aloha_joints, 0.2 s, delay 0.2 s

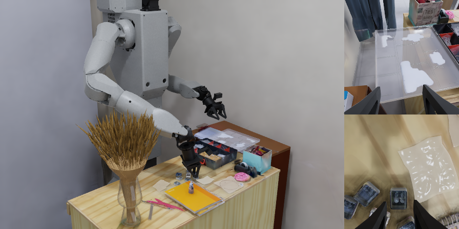R joints -61 -41 90 71 -34 -40 38, 653 -197 25, 11 24 -97, 90 -43 0, 31. L joints -36 11 4 -126 9 26 6, 410 249 123, 89 -13 -44, -14 -99 1, 51. Torso joints -85. Base. Camera 1763 -1296 884, -71 62 -34, 66 75 0
[-0.626, 0.186, 0.072, -2.200, 0.153, 0.459, 0.101, 0.56, -1.067, -0.723, 1.570, 1.247, -0.585, -0.699, 0.661, 0.35, -0.085, 0.000, 0.000, 0.000]

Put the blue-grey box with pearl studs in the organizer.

[-0.626, 0.186, 0.072, -2.200, 0.153, 0.459, 0.101, 0.56, -1.059, -0.714, 1.573, 1.232, -0.584, -0.688, 0.657, 0.37, -0.085, 0.000, 0.000, 0.000]
